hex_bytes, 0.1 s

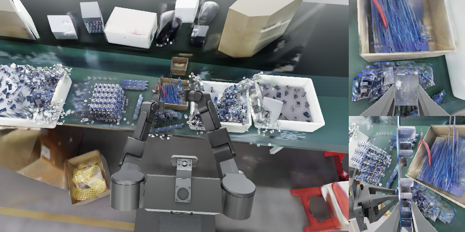R 52 1056 692, -68 58 45, 73 57 36, 12. L -63 1154 671, 39 77 50, 92 -32 -23, 25. Camera 1291, 1 89 46, 100 -1 0

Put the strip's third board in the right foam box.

8008027FC7FD807804FFF7D77C88698CC71E81DFFF
